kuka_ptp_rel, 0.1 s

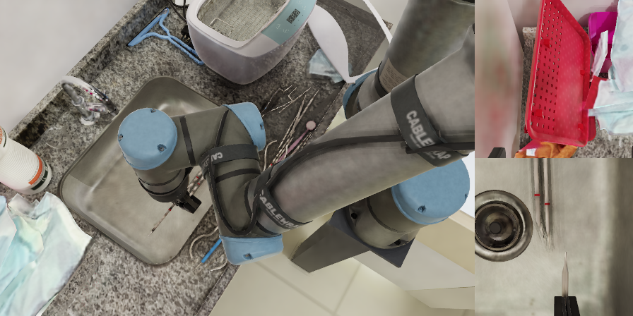R joints -42 -97 -134 -36 90 140, 367 -92 135, 0 0 -100, -100 3 0, 3. L joints -45 -53 -111 -85 71 41, 372 364 538, 50 0 -87, 0 -100 0, 88. Camera 157 4 874, 20 -30 -93, -83 -55 0

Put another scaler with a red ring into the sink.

R: PTP_REL {A1 -0.49, A2 -5.26, A3 -0.12, A4 5.38, A5 0.01, A6 -0.50}
R: GRIP(0.3)
